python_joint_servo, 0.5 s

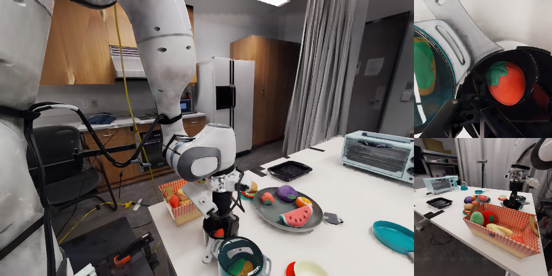R joints 7 20 -5 -152 12 172 -2, 409 -3 52, 0 0 -100, 12 99 0, 58. Camera 114 -322 486, 60 75 -28, 78 -63 -3
arm.servo_j([0.115, 0.348, -0.079, -2.649, 0.202, 3.001, -0.039])
arm.gripper.move(0.058)

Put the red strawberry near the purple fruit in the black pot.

arm.servo_j([0.218, 0.141, -0.212, -2.551, 0.080, 2.689, 0.207])
arm.gripper.move(0.064)
